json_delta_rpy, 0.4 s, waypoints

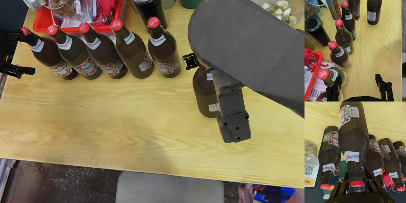R 395 -192 241, 42 14 -90, -32 95 0, 28. L 405 184 277, 17 -70 -69, -97 -22 -1, 72. Camera 149 -209 704, 31 24 -92, 6 -97 -23

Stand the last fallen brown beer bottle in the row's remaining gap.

{"right": {"position": {"x": 32.3, "y": 32.5, "z": 2.1}, "rotation": {"roll": 1.4, "pitch": -4.6, "yaw": 0.9}, "grip": 0.00}, "left": {"position": {"x": 0.0, "y": 0.0, "z": 0.1}, "grip": 1.00}}
